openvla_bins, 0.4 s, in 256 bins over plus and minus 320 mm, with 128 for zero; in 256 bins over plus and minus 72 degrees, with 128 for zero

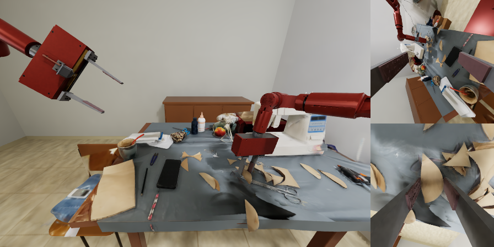R 255 202 536, -10 93 36, 97 1 24, 40. L -222 -81 364, 80 53 27, -55 83 0, 94. Base. Camera 426, 0 -92 -38

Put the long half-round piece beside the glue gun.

128 124 126 128 128 128 77 128 128 128 128 128 128 255 128 128 128
